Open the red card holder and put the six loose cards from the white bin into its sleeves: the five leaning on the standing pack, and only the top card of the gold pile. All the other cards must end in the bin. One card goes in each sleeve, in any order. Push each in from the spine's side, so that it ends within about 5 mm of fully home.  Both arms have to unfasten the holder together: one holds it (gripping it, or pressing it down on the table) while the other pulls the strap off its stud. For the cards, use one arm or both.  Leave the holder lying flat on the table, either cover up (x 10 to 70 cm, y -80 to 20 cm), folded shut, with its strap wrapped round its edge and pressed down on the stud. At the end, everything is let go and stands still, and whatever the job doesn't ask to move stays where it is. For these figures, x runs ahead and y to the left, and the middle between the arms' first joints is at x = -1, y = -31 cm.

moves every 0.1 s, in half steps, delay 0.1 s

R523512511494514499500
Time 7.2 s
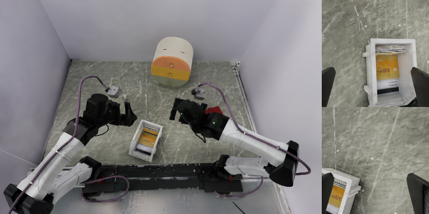C558 R529686359486558580597525499092 L469683355549556567587465466091

R545526523488530500500
R566538532482544501500
R575542537480550501500
R574540535479552503500
R572536533479552503500
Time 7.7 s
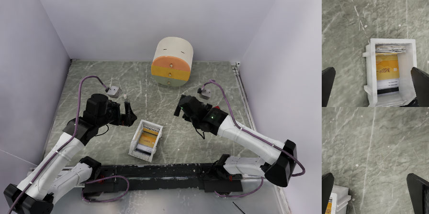C558 R540693364505566575594522474092 L469683355549556567587465466091

R570530534481552505500
R568526536483552506500
R568526536483552506500
R568528534483552506500
R568530534483552506500
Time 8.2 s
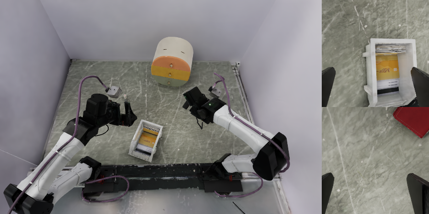C558 R553700370526574562582517445092 L469683355549556567587465466091

R570530532483550504500
R568530532481550503500
R568528532481550503500
R547516523488536502500
R544516518490534503500
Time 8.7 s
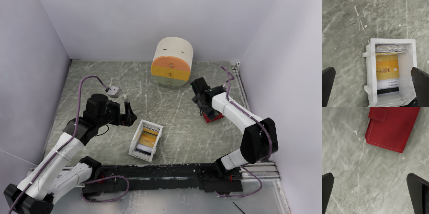C558 R567708378543582539558508419092 L469683355549556567587465466091

R538514514490532501500
R542514518490532501500
R534510513492526501500
R529506506492522501500
R525502508494518501500
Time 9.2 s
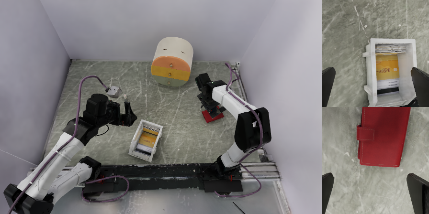C558 R573712380547584527545503411092 L469683355549556567587465466091

R525502510494518499500
R525506508494518499500
R521504505494516499500
R521502505494516499500
R521502505494516499500
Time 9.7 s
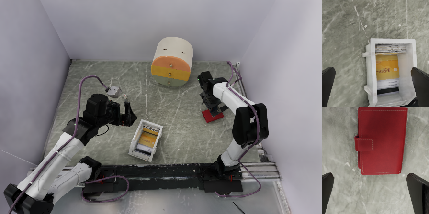C558 R576713383549585521537501407092 L469683355549556567587465466091

R522502503494514499500
R516500500496510499500
R512496498496508499500
R508494499
R508494499
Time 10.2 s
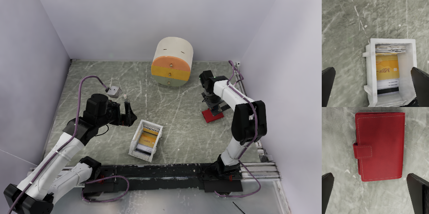C558 R578714383550585517533500406092 L469683355549556567587465466091

R508496499
R508496497
R506496499
R504496499
hold
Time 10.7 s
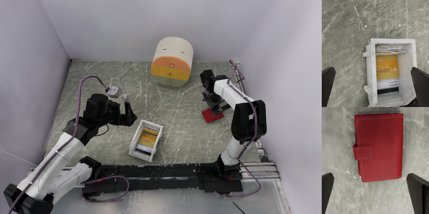C558 R578714384550585515531499405092 L469683355549556567587465466091

hold
hold
hold
hold
R491522491496498514500
R481544481492496529500
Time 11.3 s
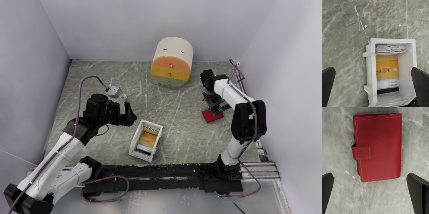C558 R578714383550585515531499405092 L469683355549556567587465466091

R472562472486494542500
R466568469485492546500
R464552481490490541500
R469544493495490532500
R478542499499490520500
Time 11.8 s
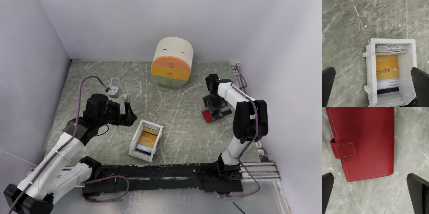C558 R576722378533594506529496404092 L469683355549556567587465466091

R486542498500490514500
R490536497501492510500
R492530499501492506500
R495526503501494504500
R496530501499494504500
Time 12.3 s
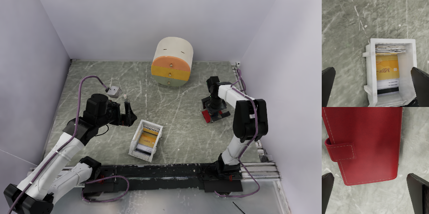C558 R575727378527596507531498405092 L469683355549556567587465466091

R498532498499494504500
R499532496499494504500
R499524496499494504500
R496518497501494504460
R494514497501494504460
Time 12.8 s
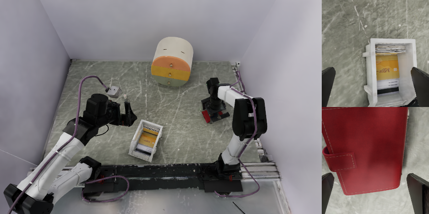C558 R575730379526596506531498405080 L469683355549556567587465466091

R495512495500494502470
R495512495500494502478
R495512495500494502478
R495512495500494502478
R495512495
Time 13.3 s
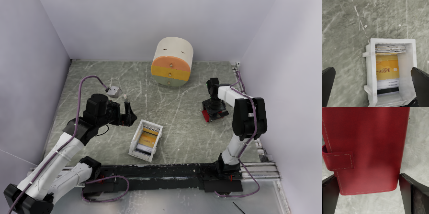C558 R576730379526596507532498405073 L469683355549556567587465466091

R495510495
R495510495
R495510495
R495510495
R495510495
R495510495
R495510495
R495510495
R495510495
R495510495
R495510495
R495510495
R495480495 L508500503512506502500
R495450495 L516500504521512505500
R493438495 L517498507527514506500
R483420493509494509490 L524486514539520508500
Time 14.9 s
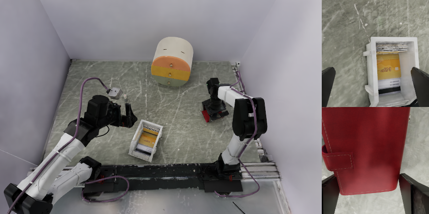C558 R575729378526597506533497406073 L470686353550556566587468462091

R475410490516488516490 L525476522548522507500
R460416480523482525490 L531476525555526508500
R449430473526478532490 L533474525559528509500
R443450463525474536490 L535468525562530507500
R438458467527472538490 L534462527564530507500
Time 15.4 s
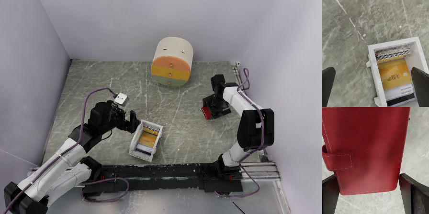C558 R570717374512598517539511409073 L475688355557544569581484444091

R434456478533470539490 L537460525564530505500
R433452486538470542490 L542458520564532505500
R433448490540470542490 L544458516564534505500
R431446490540472542490 L544456516564534505500
R432446492540472542490 L544458516564534505500
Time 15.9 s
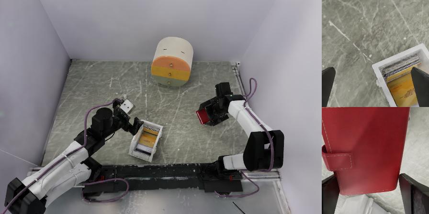C558 R561712367489594531546532418073 L479688357565529570572504431091

R430446492540472542490 L544462514564534507500
R431444490540470544490 L545462511564536507500
R431440490542470544490 L545458509564536505500
R429438490544468545490 L544456506564536505500
R429436490544468545490 L544456506564536505500
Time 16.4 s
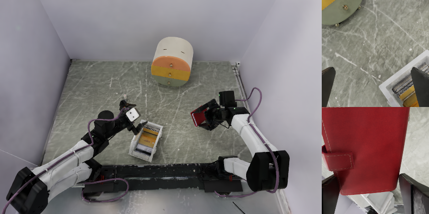C558 R551707361462581544546558433073 L487688359577514562555531423091

R429434490544468545490 L540456506566536503500
R427430487546468545490 L538458505566536503500
R426428483546468547490 L536460505566534503500
R426424481546468547490 L536456501568534504500
R424422481545466549490 L534456501568534504500
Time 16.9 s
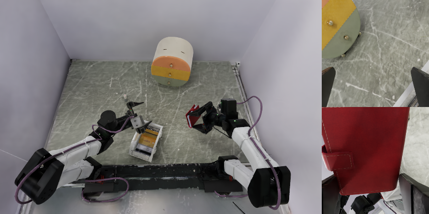C558 R541702357439561551539578452073 L494688361588504548538555426091

R426420479545468549490 L532458501568534504500
R428418478545468549490 L532460501566534503500
R429412476547468549490 L533460499566534503500
R431408476549468550490 L535454499568534504500
R433406472549468552490 L534448503570534502500
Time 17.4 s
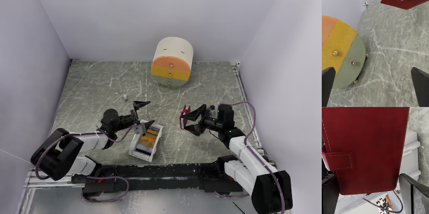C558 R530697352421536549524593471073 L499690361595499530521575438091

R436406471549468550490 L534446505570534502500
R441408471548470547490 L532454505564532503500
R455410475545476541490 L524462501552526501500
R472418482538484532490 L524468501552526503500
R486426486533488523490 L526476504552526505500
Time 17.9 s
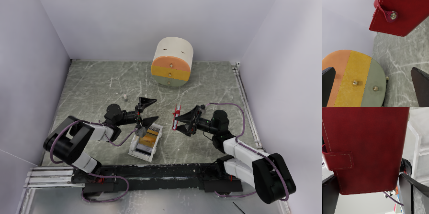C558 R521691349410513541508599487073 L504687362599495512510591459091

R492440487526492516490 L527480508554526506500
R492456487518492513490 L525484508550526505500
R494464487515492510490 L520492505542522506500
R494468487515492508490 L518498505535520507500
R494474489513494506490 L518498505533520509500
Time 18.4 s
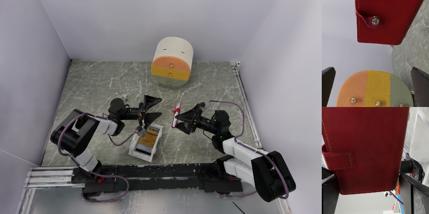C558 R521686348409505540503600494073 L509684363600496498503599484091

R495482491509496505490 L519502507533520509500
R499488496506498503490 L513504508523516507500
R500492500 L507508505513512506500
L502510502505508505500
L499506504504504503500
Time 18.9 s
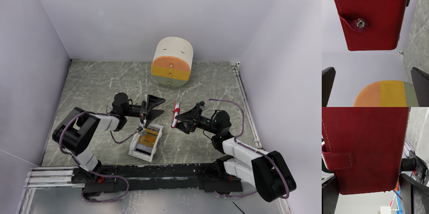C558 R520684347408501538501600498073 L511684363599500489499600498091

L501502506
L501500508
L499500508
L499498504
hold
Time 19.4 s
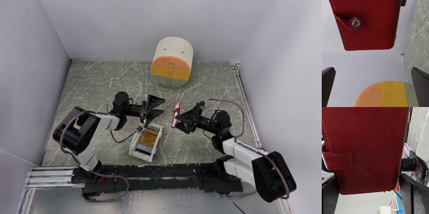C558 R520683347408501538500600499073 L511685364599501489499600500091

hold
hold
hold
hold
hold
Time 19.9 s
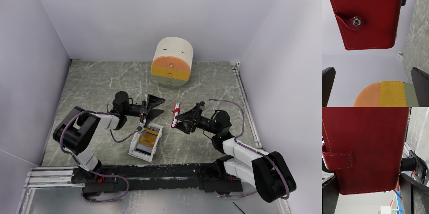C558 R520684347408502538501600497073 L511685364599501488499600499091

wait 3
L522494491498500500500
L539492483
L549490481496500499500
L547492483494498501500
L533496495492494501500
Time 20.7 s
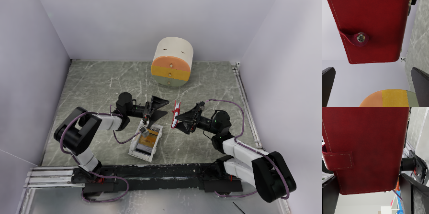C558 R520684347408502538501600497073 L517683360599501485499600500091

L526500504492492503500
L521502505494492501500
L521502505494494501500
L521504505494494501500
L521506505494494501500
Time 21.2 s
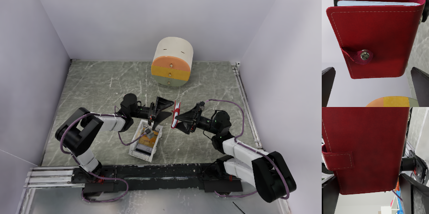C558 R520684347408502538501600497073 L521682359599501486499600500091

L521508505494494501500
L518508505494496501500
L511506506496496501460
L507506507496496501460
L503502505496496501470
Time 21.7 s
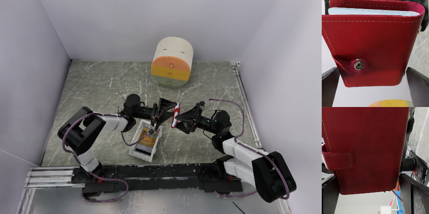C558 R520683347408501538500600498073 L524683359599502487498600498073

R500506500 L503498505498496500478
R500506500 L503498505498496500478
R500506500 L504498503498498500478
R500504500 L504498503
R500504500 L504498503
R502504500 L504498503
R502504500 L504498503
R500504500 L504498503
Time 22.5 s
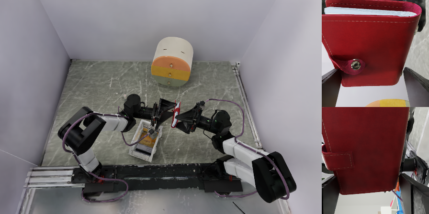C558 R520683347408501538500600498073 L524684359599502488498600497073

R500504498
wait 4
L500496498
L500496498
L500496498
R500502498502500500519
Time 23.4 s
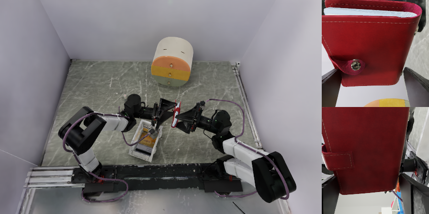C558 R520683348408501539500600497073 L524684359599502488498600497073

R498502498502500500519
R500502498502500500518 L500496498
R500504498 L494500499
L490504501
L492504499
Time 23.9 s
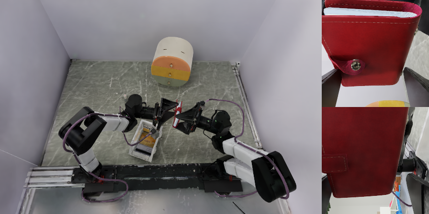C558 R520683347408501538501600499091 L526683359599501488498600495073

L492504499
L492506499
L494506499
L494506497
L497506495
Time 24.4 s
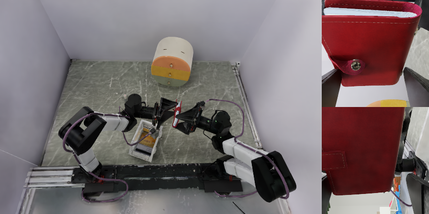C558 R520683347408501538500600499091 L525683360599501488499600497073

L497506495
L498506498
hold
hold
hold
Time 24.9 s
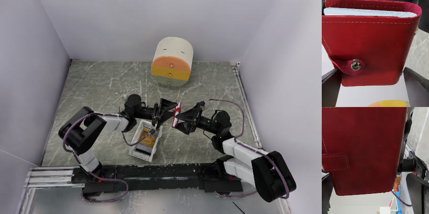C558 R520683347408501538500600499091 L525683359599501488498600497073

R529500496
R560500492
R585500488
R561498484
R554508477489492494500
R556518478479492489500
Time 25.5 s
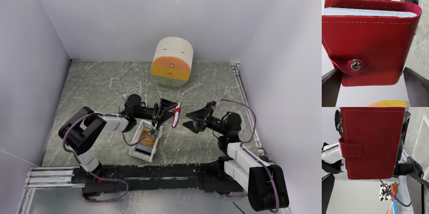C558 R532682348409499542500600502091 L525683359599501488498600497073

R558526488471500480494 L507512497498494516490
R547526499468504471494 L513524496496490530490
R527532496460502468491 L519532495492486543490
R523544495453506465495 L525526494493486549490
R529554496449512462492 L527528498494484554490
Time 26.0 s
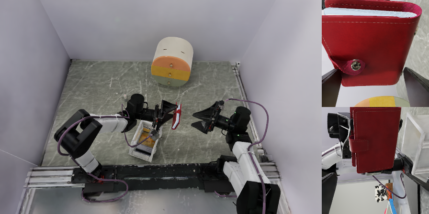C558 R540683349412514546512599493083 L526688358599513491486599494073

R533558499449518460495 L520540499492482557490
R535556497451518459492 L515548496491482559490
R535550497456518457495 L511548494491482559490
R536544501456518457492 L511542494491482559490
R538538501460518456495 L511544495491482559490
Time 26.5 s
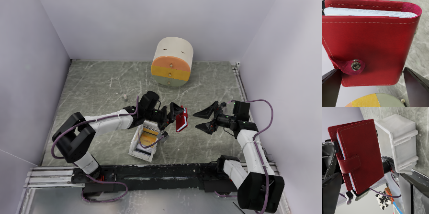C558 R545691352423545546530588464072 L530693357590543498457590487073

R538538501460518458492 L511552495491482561490
R536536499460518458495 L507562495489482563490
R536534499460518458492 L505562493489482563490
R538532499458518456495 L503554492489482561490
R540530500458520458492 L501550490489480561490
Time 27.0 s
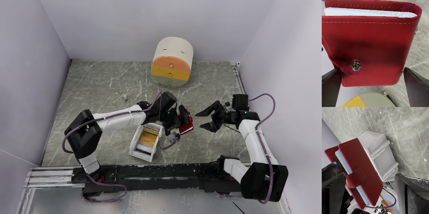C558 R552697355443572540546568442059 L535702357569572503430568480073

R540530500458522458495 L500548488487480561490
R543530498458522458492 L496548487487478561490
R543528496458524458494 L492548485487478561490
R545524498458524458491 L488548484487478563490
R545524496458524456495 L486548482487480563490
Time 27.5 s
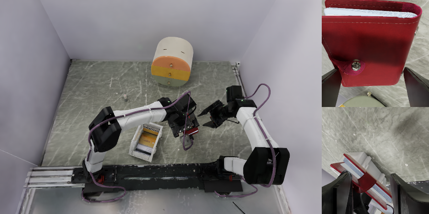C558 R557703358465590526552542425048 L540709356544590504415543470073

R545522494458524456492 L481560481487480563490
R546522492458524456495 L469572479489480565490
R538512487469518465500 L459560478490484553490
R535508485472516470495 L456554480491486547490
R531504482476514472495 L458542480492488539490
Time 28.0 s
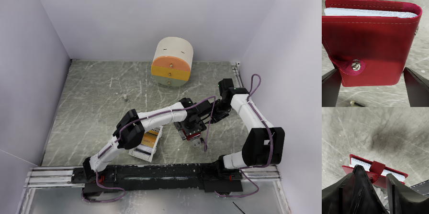C558 R562708361486598511550517415040 L540721355516599502409515461073

R529502484475512474500 L472532486495488534490
R527502484477512477500 L476534484495490532490
R527500482479510479500 L475532480496492530490
R521494481482508483500 L473524480495496523490
R517492480486504486500 L475518480495498520490
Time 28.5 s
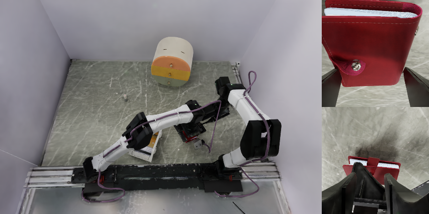C558 R565710362495600504546506411037 L539728356504600501410503456073

R513490480489504490500 L478510485498498514490
R513490480489502490500 L482514485498498512490
R513490480491502491500 L482518485498498512490
R513490480491502491500 L484522486498498512490
R511490481491502493500 L484518486499500510490
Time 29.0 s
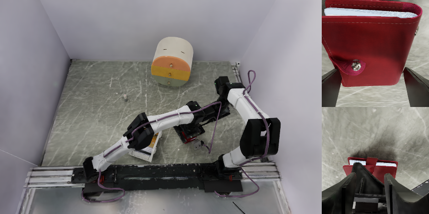C558 R565710362498600503545503411037 L537729355501600500410501456073

R507492483493502495500 L488514488499500510490
R504494486494500497500 L486512486499500510490
R501498492 L490504488499500508490
L490504488499500508490
L490504488499500508490
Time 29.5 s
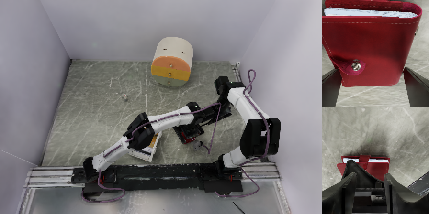C558 R566709359501600499545498411037 L537730355501600500410501456073

L490504488499500508490
L490504488499500508490
L491504493499500506490
L492502497
L496500501
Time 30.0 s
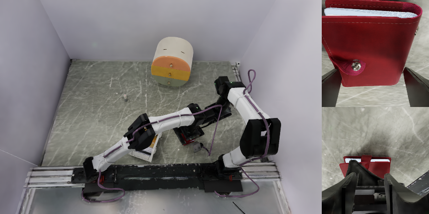C558 R566709360501600499545499411037 L536731353498600500410498456073

hold
hold
hold
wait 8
L502500500500500500509
hold
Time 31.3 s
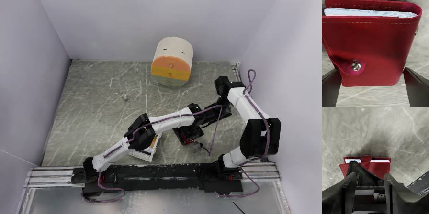C558 R566709360501600499545499411037 L536731353498600500410498456073

hold
hold
L496500497
L496500497500500500518
L498500498500500500518
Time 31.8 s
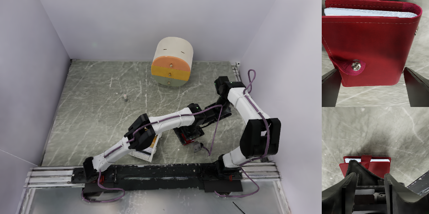C558 R566709360501600499545499411037 L537731354498600500410498456077

L496500499500500500514
L496500497
L496500499
hold
L498496500
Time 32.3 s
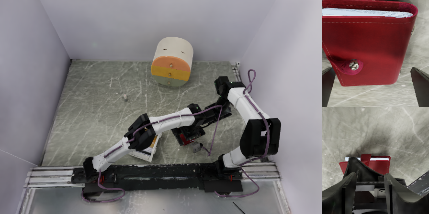C558 R566709360501600499545499411037 L536732353497600500410497456091

L500494500
L500492500
L506488503
L506488503
L506488503
L506488503
L506488501
L506488501
L504490503
L504490503
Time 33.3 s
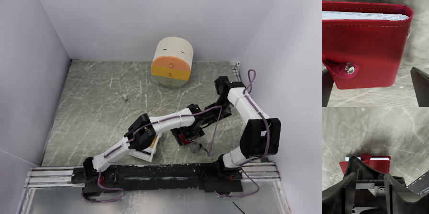C558 R566709360500600499545499411037 L535732353496600499410496456091

L504492503
L504496501
hold
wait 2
L502472500
L502442500
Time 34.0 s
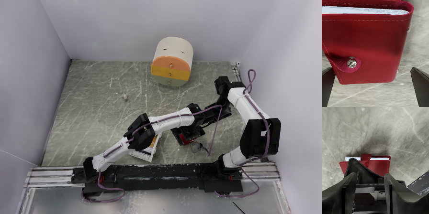C558 R566709360500600499545499411037 L536730353498600500410498456091

L498432500
L484442488497500504500
L467470475497500508500
L459498462500500500500
L466490453511500481500
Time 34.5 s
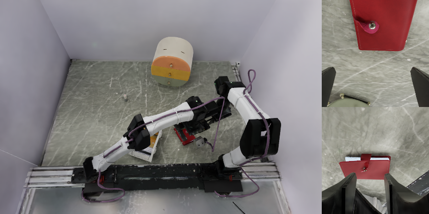C558 R566709360500600499545499411037 L536717353502600502410503456091

L488478456520498458500
L521470467529498441500
R473506488 L537482479529498441500
R447512476 L536500487524496449500
R426516465 L532508488520496456500
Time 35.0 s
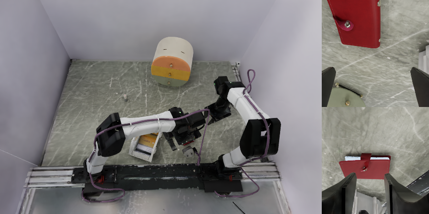C558 R563709359500600499547499412037 L530711343525596514413528459091

R427518461500506500500 L528508490518496462500
R440514465502512500500 L523500491517496466500
R453510475504514501500 L523496493514496470500
R463510478502514500500 L517500494512496473500
R470510482502514500500 L515504496509496479500
